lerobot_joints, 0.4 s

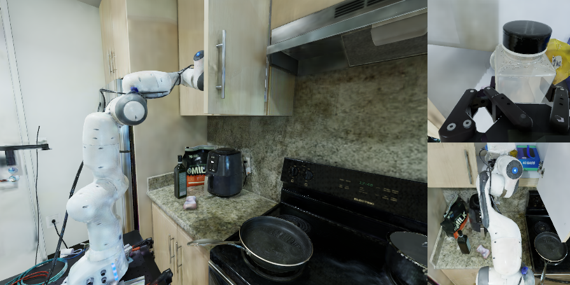R joints -38 4 42 -75 15 144 160, 736 56 738, 90 23 -36, 25 -97 0, 74. Camera -55 -735 576, 62 77 -15, 78 -63 1
{"j1.pos": -37.8, "j2.pos": 3.5, "j3.pos": 41.7, "j4.pos": -74.7, "j5.pos": 15.5, "j6.pos": 143.9, "j7.pos": 160.2, "grip.pos": 84}

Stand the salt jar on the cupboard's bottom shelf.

{"j1.pos": -37.7, "j2.pos": 3.7, "j3.pos": 41.8, "j4.pos": -74.3, "j5.pos": 15.3, "j6.pos": 143.7, "j7.pos": 160.4, "grip.pos": 100}
